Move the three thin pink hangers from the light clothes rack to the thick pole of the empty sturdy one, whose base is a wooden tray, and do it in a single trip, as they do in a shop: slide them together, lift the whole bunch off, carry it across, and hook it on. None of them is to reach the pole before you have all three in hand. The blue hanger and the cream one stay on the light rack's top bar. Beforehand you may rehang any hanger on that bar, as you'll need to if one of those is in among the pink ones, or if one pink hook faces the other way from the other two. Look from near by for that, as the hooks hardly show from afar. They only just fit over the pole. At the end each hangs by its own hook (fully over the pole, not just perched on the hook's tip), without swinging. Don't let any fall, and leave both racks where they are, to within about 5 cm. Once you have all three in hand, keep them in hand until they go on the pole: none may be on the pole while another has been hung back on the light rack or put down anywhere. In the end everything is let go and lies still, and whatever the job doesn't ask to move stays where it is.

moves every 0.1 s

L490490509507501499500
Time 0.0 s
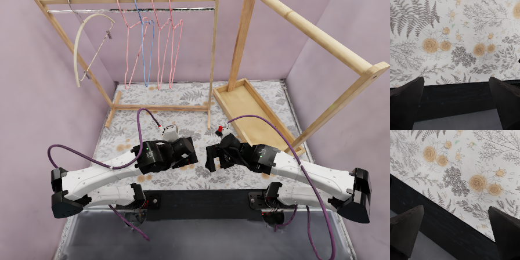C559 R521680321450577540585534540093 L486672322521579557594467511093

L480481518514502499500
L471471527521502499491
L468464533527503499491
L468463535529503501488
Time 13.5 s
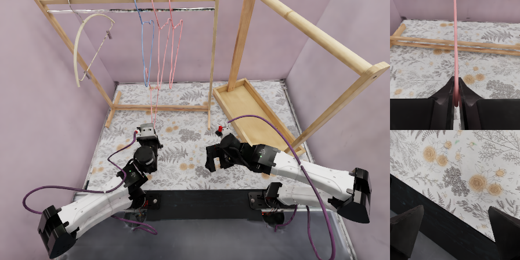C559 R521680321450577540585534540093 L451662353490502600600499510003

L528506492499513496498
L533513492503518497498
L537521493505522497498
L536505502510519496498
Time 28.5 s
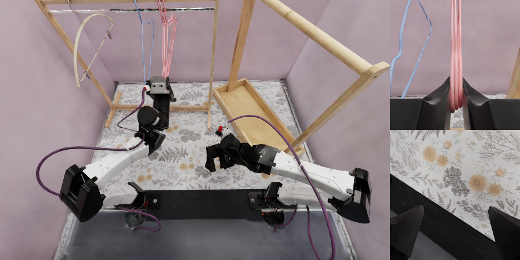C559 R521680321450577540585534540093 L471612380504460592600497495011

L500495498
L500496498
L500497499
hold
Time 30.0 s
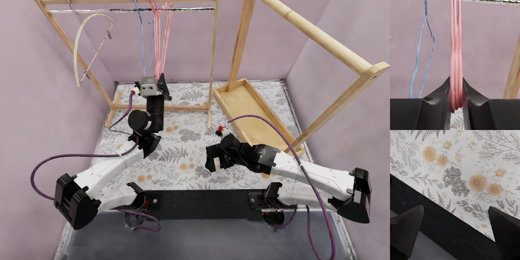C559 R521680321450577540585534540093 L468603374503452588599492492011

L508513499497502502490
L507516500496502502490
L507516500496502502490
L507516500496501502490
L507516501496501502490
L506516501496501502490
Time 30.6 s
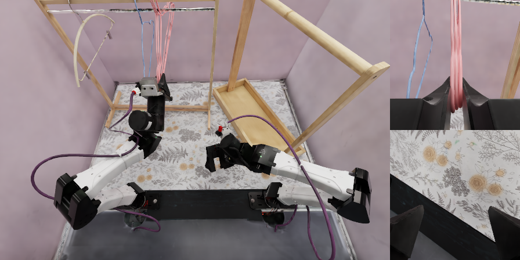C559 R521680321450577540585534540093 L469603374504452588599492491011

L505516501496501502490
L504516501496501502490
L504516501497501502490
L503513502497500502490
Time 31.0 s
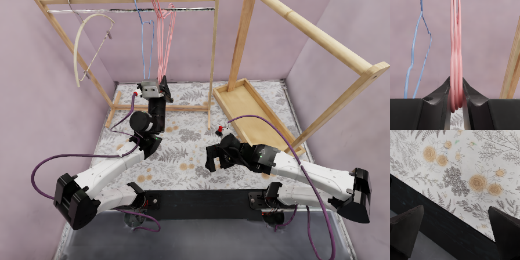C559 R521680321450577540585534540093 L469605374505453588599493491011

L502507501
L501502501
hold
L499502501
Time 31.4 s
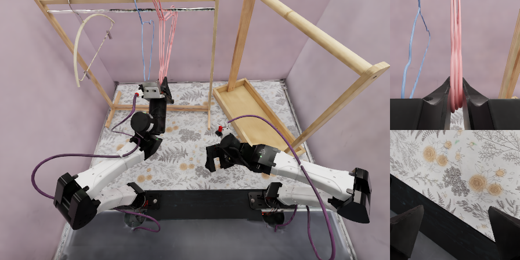C559 R521680321450577540585534540093 L470607374506454589599493490011

L499502501
L499501501
hold
hold
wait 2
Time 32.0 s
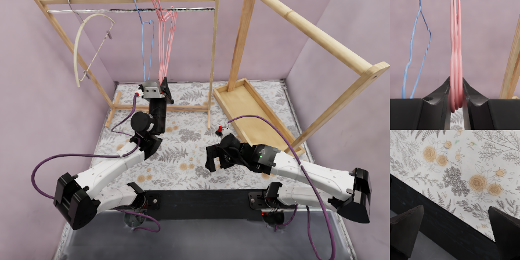C559 R521680321450577540585534540093 L470607374505455589599493491010

hold
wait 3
L494498492499495501490
L487497484498489503490
L490495470497488504490
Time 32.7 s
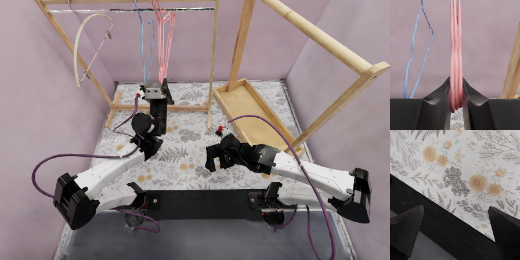C559 R521680321450577540585534540093 L470607372502456590600494495010

L494493459496490504490
L495495465497492503490
L494501465494493504490
L494508466491493506490
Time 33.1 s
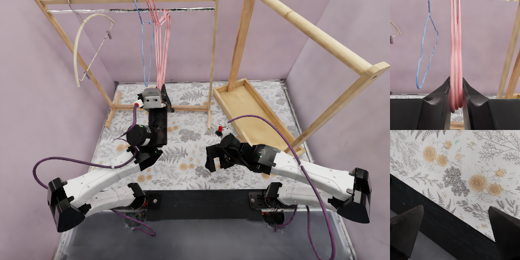C559 R521680321450577540585534540093 L470603359499458591600495499010

L496510467491494506490
L495508463492499507490
L491509463492502507490
L492508459493506507490
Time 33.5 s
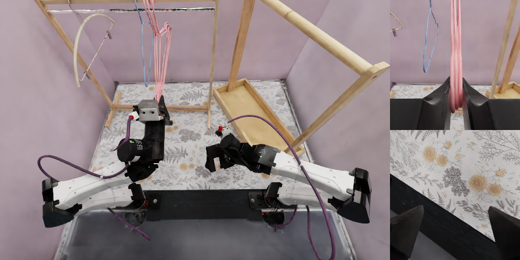C559 R521680321450577540585534540093 L470603346502463593600495496010

L494506457494512507490
L497508458496515508490
L501511470497512510490
L507512472499514510490
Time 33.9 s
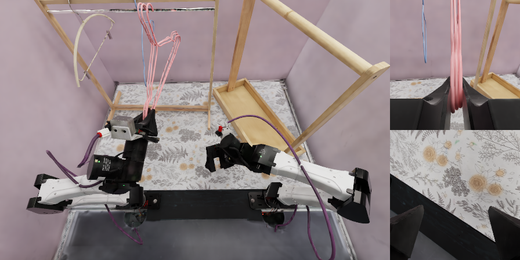C559 R521680321450577540585534540093 L465601332516465592597490479010

L513511470501516511490
L522512466503521509490
L525509465506523505490
L531509475508520503490
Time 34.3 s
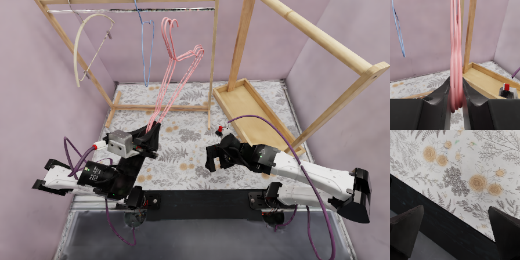C559 R521680321450577540585534540093 L471604322538466586590494458010

L539510481509519501490
L539507486509516501490
L548507490509517501490
L556509494509518502490
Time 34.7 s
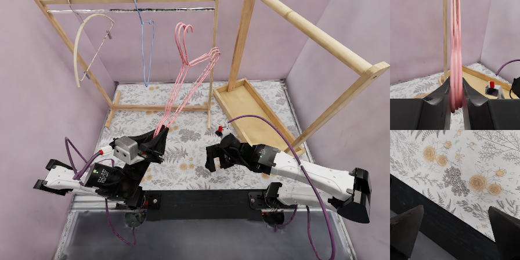C559 R521680321450577540585534540093 L477605320545461581586493449010

L561512497508519503490
L565515503506519506490
L564515507504520506490
L560513512502519505490
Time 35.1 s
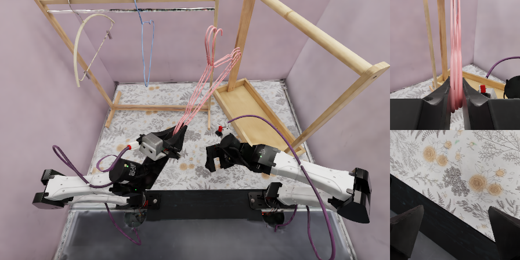C559 R521680321450577540585534540093 L490609324552460575582499443010

L545505506500517502490
L539497508500516500490
L534490513500515498490
L533485522500514497490
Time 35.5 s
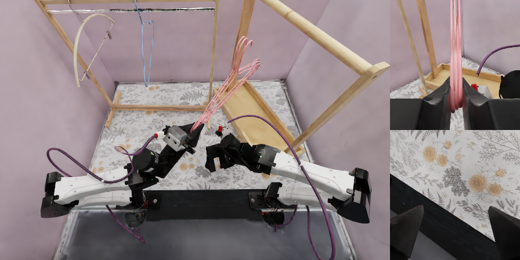C559 R521680321450577540585534540093 L504615332563466570575505434010

L525486517500511496490
L527487516500513496490
L526486519501513496490
L529482527502514495490
